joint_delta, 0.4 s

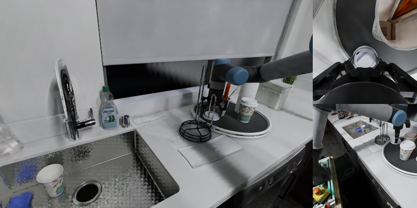R joints -192 -52 77 -114 -90 28, 726 -22 62, -1 0 -100, -64 -77 1, 72. Camera 141 580 459, 84 -36 -41, -38 -92 4

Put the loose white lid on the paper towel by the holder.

R501487496510500500498
